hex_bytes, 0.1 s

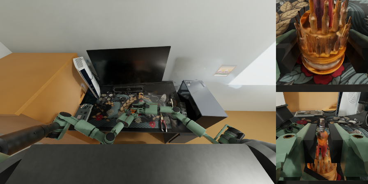R -41 641 376, -97 14 17, 17 0 98, 14. L -49 710 383, 35 50 79, 91 0 -41, 50. Base. Head 0 49. Camera 740, -1 76 65, 100 1 0

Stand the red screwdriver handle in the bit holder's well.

8008008007FF7FF80CFFF800800800800800800798800800800800800
